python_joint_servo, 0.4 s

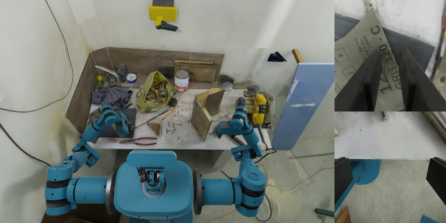R joints 147 -71 61 112 69 -141 -116, 379 -414 131, -1 2 -100, 1 -100 -2, 72. L joints -121 -83 134 -113 -37 111 13, 464 217 42, 7 -27 -96, -96 -28 1, 17. Camera -165 -50 1294, 53 0 -85, 1 -100 0
right.servo_j([2.568, -1.233, 1.060, 1.948, 1.201, -2.465, -2.017])
right.gripper.move(0.072)
left.servo_j([-2.109, -1.448, 2.344, -1.964, -0.654, 1.940, 0.221])
left.gripper.move(0.017)

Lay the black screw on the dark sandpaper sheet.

left.servo_j([-2.216, -1.536, 2.352, -2.101, -0.755, 2.133, 0.032])
left.gripper.move(0.021)
